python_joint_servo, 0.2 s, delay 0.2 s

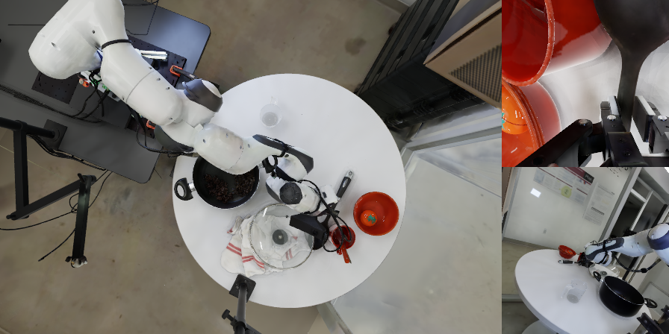R joints -20 100 18 -36 -10 169 -106, 838 -171 25, 59 -1 -81, -81 3 -59, 19. Camera 517 -188 1333, -2 5 -100, 93 37 0
arm.servo_j([-0.344, 1.745, 0.314, -0.621, -0.182, 2.949, -1.855])
arm.gripper.move(0.019)

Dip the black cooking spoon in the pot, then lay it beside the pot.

arm.servo_j([-0.325, 1.751, 0.278, -0.609, -0.134, 2.947, -1.866])
arm.gripper.move(0.000)
